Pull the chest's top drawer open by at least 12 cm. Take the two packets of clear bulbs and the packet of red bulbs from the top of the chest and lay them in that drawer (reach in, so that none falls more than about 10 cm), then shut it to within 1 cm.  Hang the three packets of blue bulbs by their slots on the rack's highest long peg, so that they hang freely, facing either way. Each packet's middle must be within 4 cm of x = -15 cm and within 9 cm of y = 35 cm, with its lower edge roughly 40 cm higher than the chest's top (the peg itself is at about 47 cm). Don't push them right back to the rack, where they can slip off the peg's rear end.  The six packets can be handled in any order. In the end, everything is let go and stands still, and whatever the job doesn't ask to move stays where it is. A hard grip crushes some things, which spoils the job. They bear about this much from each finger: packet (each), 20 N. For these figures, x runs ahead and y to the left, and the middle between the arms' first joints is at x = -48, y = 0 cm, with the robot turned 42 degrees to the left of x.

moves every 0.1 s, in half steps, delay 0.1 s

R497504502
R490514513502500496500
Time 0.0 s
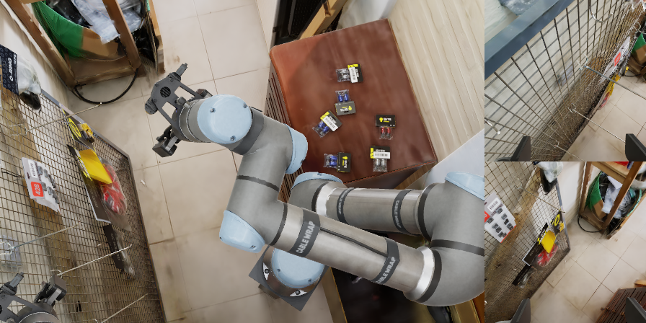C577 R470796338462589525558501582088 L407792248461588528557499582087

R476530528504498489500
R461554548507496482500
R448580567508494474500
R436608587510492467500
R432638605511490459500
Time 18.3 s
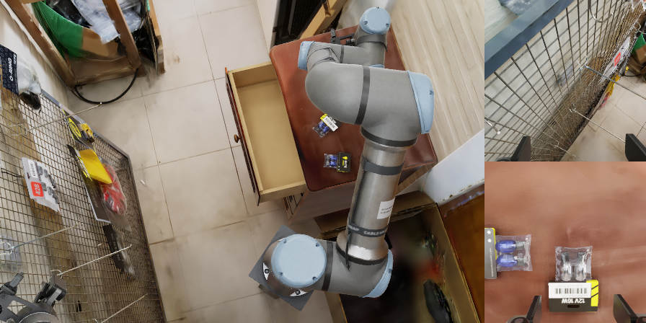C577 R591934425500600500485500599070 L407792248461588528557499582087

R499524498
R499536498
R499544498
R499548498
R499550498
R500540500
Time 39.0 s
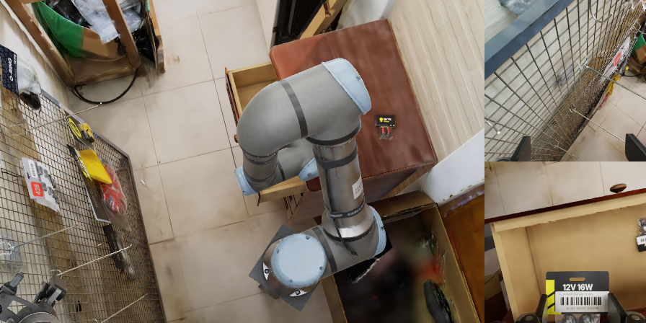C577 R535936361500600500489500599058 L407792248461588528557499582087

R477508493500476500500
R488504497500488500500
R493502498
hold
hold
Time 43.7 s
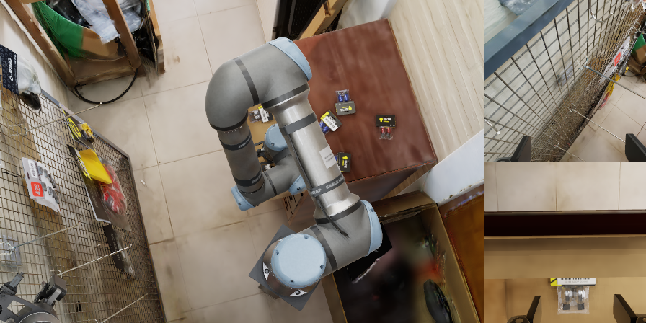C577 R531975360500600500476500597070 L407792248461588528557499582087

R500340497
R504338499
R507336500
R526342505
R546346510
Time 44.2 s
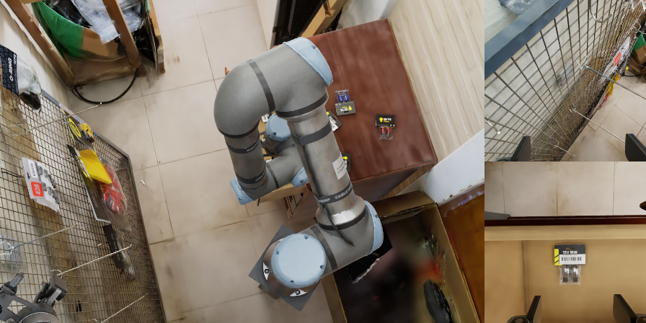C577 R531951361500600500476500597070 L407792248461588528557499582087

R542386508
R534424504
R521458501
R510480500
R506490501
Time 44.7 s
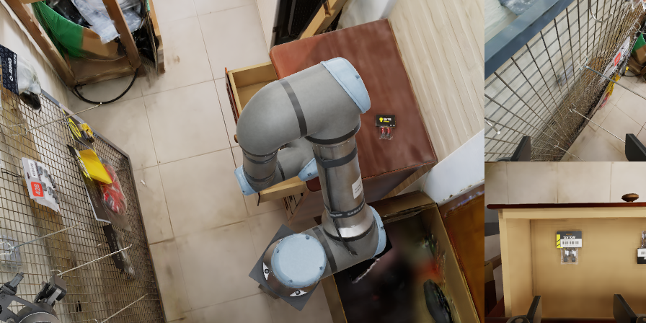C577 R536935362500600500476500597070 L407792248461588528557499582087

R503496500
hold
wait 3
R504502505500504500500
R515504516500518500500
R536506533500538500500
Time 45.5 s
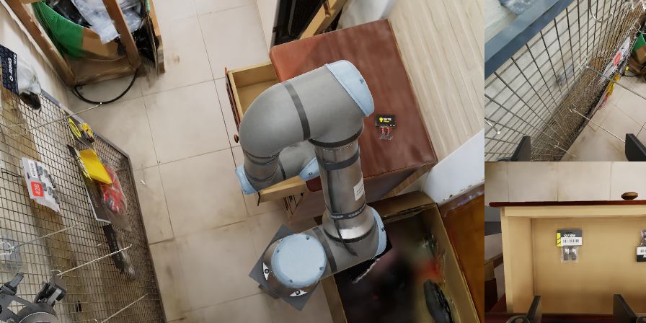C577 R537934362500600500476500597070 L407792248461588528557499582087

R564508554500564500500
R596508573500590500500
R628508586500612500500
R660508594500630500500
R690506594500644500500
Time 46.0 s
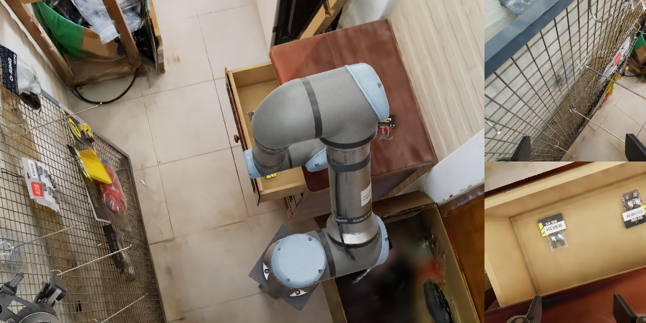C577 R547935370500600500512500599070 L407792248461588528557499582087

R718502587500654500500
R738498574500658500500
R749496556500656500500
R752492536500650500500
R743490518500640500500
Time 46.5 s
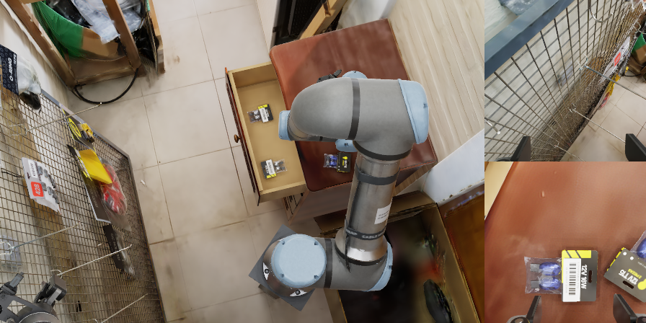C577 R579936383500600500579500562070 L407792248461588528557499582087

R719488503498624501500
R685490495498602501500
R638492490500576500500
R590494492500548500500
R552496495500528500500
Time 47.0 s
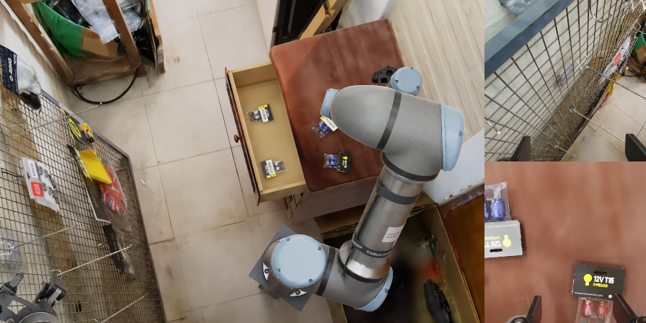C577 R610934384500600500600500506070 L407792248461588528557499582087

R528498497500514500500
R513500500500506500500
R506500501
R503502500
hold
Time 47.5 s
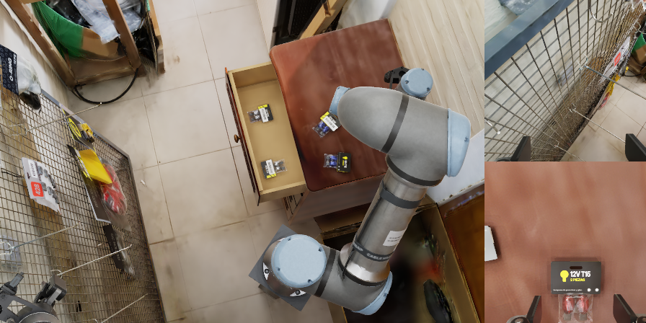C577 R615934383500600500600500497070 L407792248461588528557499582087

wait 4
R500512500
R500522500
R500534500
R500542500
R500546503
R500548503
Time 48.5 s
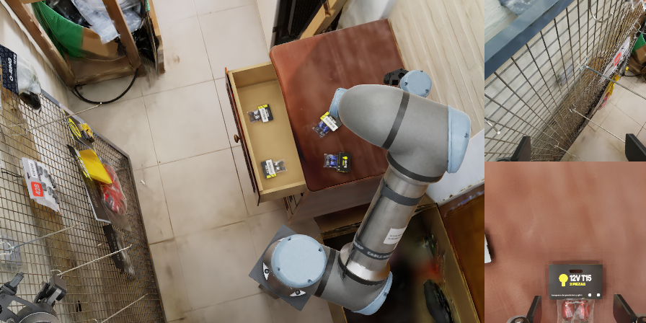C577 R615938383500600500600500497070 L407792248461588528557499582087

R500538500
R500530500
R500522500
R500514500500500500488
R500508500500500500488
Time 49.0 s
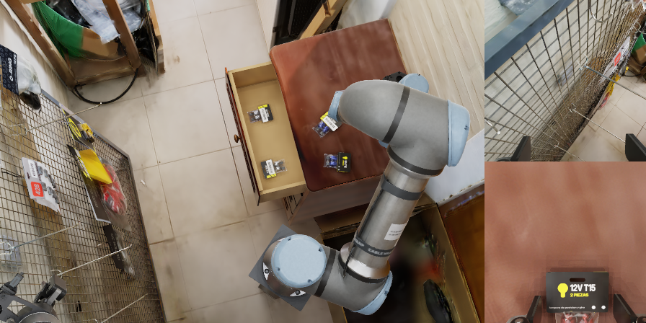C577 R615943383500600500600500497070 L407792248461588528557499582087

R500504500500500500488
hold
hold
hold
hold
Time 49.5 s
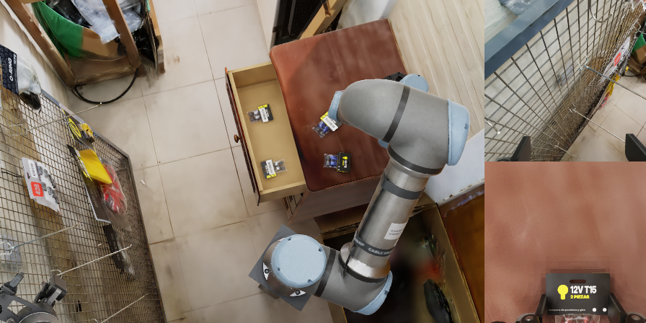C577 R615944383500600500600500497058 L407792248461588528557499582087

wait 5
R497486500
R496470498
R470438493
R443412485
R418392482
R403382476
R394376473
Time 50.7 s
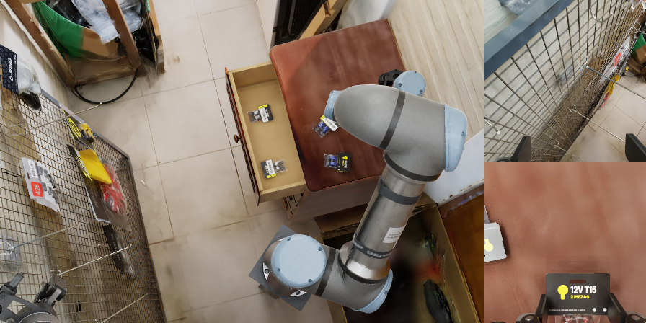C577 R609934382500600500600500497058 L407792248461588528557499582087

R390374471
R415404477
R442434484
R467464490
R484482495
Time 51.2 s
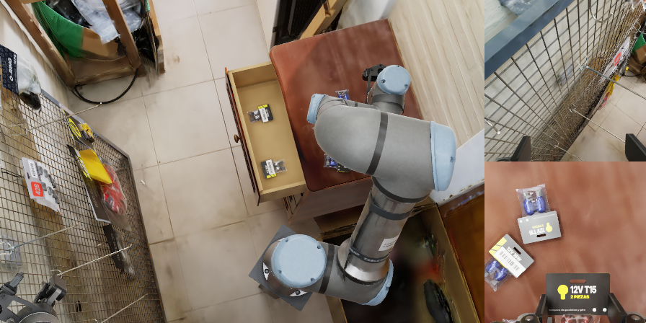C577 R596919379500600500600500497058 L407792248461588528557499582087

R492490496
R496496498
hold
hold
hold
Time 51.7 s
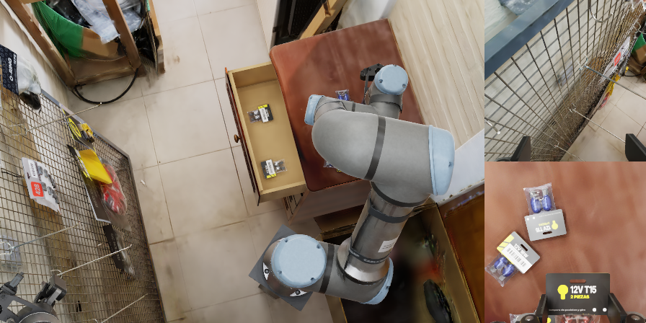C577 R594917378500600500600500497058 L407792248461588528557499582087

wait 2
R497502502500496500500
R483506508500488500500
R463514514500472500500
R436522519500454500500
R411530522500434500500
R388538525500416500500
R365544525500400500500
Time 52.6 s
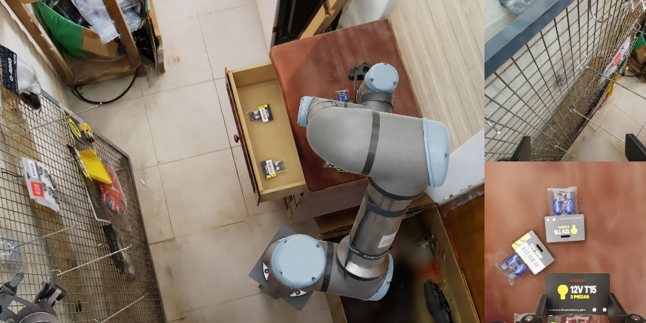C577 R588919381500600500599500514058 L407792248461588528557499582087

R349548523500388500500
R337552517500378500500
R328554509500370500500
R323554499499366498500
R326552490499364498500
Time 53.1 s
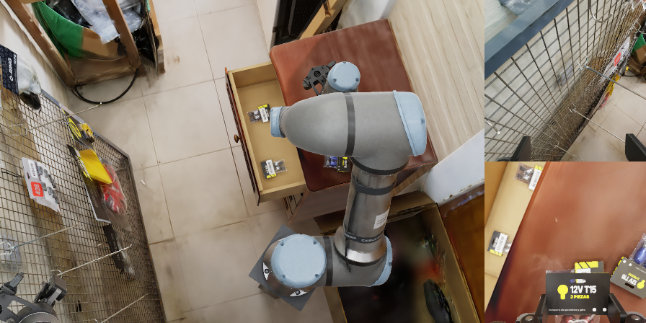C577 R565926384500600500575500567058 L407792248461588528557499582087

R330550482499368498500
R341546473500372500500
R353542469500380500500
R372538467500392500500
R390532468500406500500
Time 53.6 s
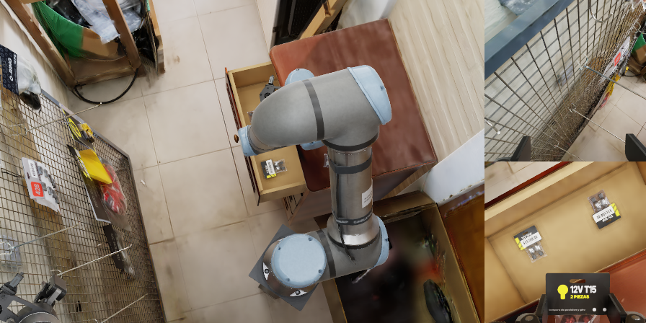C577 R540933382500600500516500599058 L407792248461588528557499582087

R413526471500424500500
R436520476500444500500
R459512483500464500500
R477508490499480498500
R488504494499490498500
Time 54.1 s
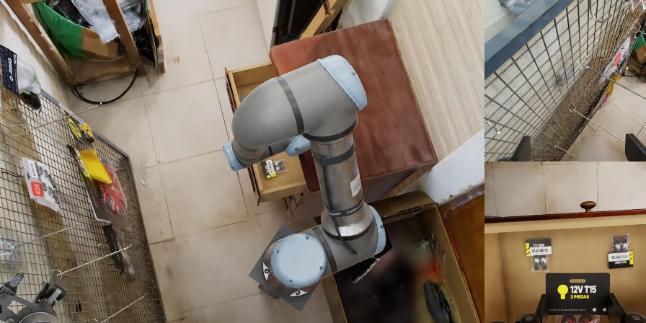C577 R527937378500600500479500598058 L407792248461588528557499582087

R495504496
hold
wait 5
R499510506
R494540512
R490586520
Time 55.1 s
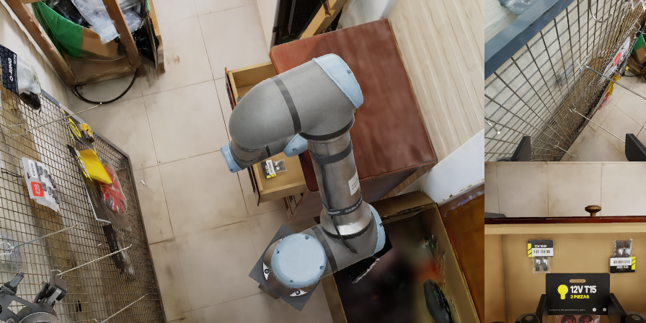C577 R526938377501600500476501597058 L407792248461588528557499582087

R490638523
R492684519
R496716508
R504726492
R510710480
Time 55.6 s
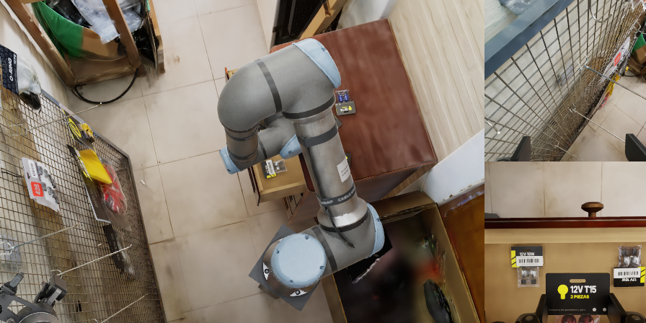C577 R525959380501600500476501597058 L407792248461588528557499582087

R512666476
R510612480
R507566487
R504534492
R502516496
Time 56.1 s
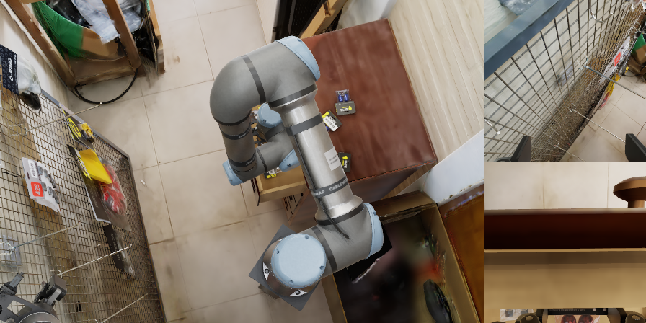C577 R526982377501600500476501597058 L407792248461588528557499582087

R500506500
hold
R500494503
R500494503
R498494501
R498494501
R500494500
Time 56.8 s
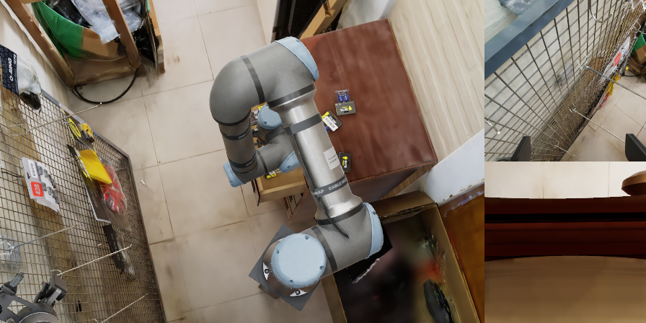C577 R526984377501600500476500597058 L407792248461588528557499582087

hold
hold
hold
hold
hold
R500502500500500500512
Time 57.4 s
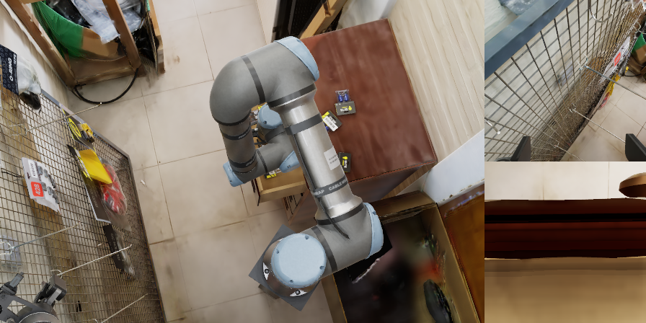C577 R526983377500600500476500597058 L407792248461588528557499582087

R500502500500500500512
R500502500500500500512
R500502500500500500512
hold
hold
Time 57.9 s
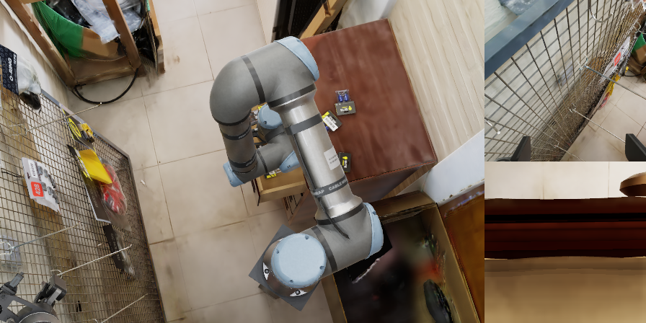C577 R526983377501600500476500597070 L407792248461588528557499582087

hold
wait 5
R500456500
R500410500
R500368500
R500340500
